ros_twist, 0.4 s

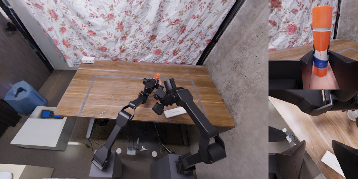R 343 -99 204, 34 29 -90, 80 -59 11, 49. L 628 -120 127, 86 -51 0, -51 -86 1, 22. Camera -61 68 856, 62 1 -79, 4 -100 3

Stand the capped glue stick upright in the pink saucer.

right_twist: {linear: {x: 0.000, y: 0.000, z: 0.000}, angular: {x: 0.00, y: 0.00, z: 0.00}}
right_gripper: {position: 0.048}
left_twist: {linear: {x: -0.003, y: -0.005, z: 0.001}, angular: {x: 0.00, y: 0.01, z: 0.01}}
left_gripper: {position: 0.060}
